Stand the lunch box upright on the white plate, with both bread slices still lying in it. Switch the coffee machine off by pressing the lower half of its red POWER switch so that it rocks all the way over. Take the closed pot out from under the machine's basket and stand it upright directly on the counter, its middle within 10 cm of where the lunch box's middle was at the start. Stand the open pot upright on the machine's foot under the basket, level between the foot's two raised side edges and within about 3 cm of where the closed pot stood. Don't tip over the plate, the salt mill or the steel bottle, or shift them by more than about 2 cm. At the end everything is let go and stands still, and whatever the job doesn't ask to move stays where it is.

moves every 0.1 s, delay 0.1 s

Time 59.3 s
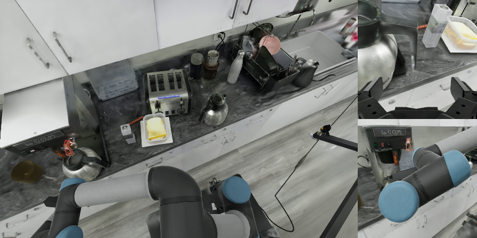C559 R397710290519551584597475493085

hold
R499499499
hold
hold
hold
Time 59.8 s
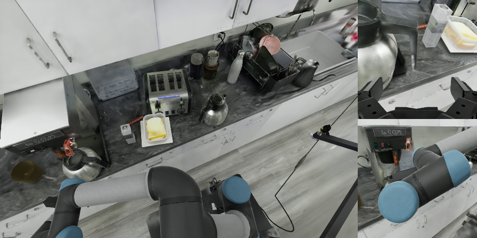C559 R397710290519551584597475493085

hold
hold
hold
hold
hold
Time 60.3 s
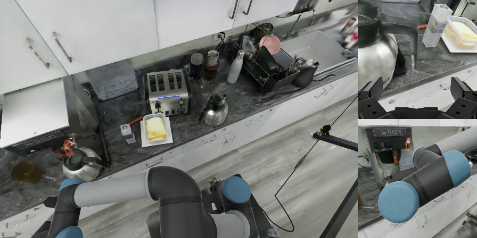C559 R397710290519551584597475494085

hold
hold
hold
hold
hold
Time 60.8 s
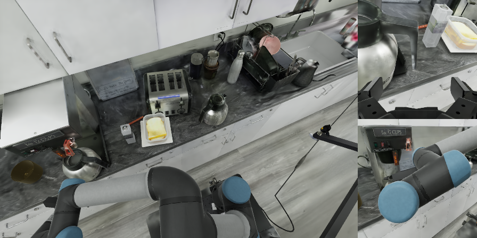C559 R397710290519551584597475494085

done
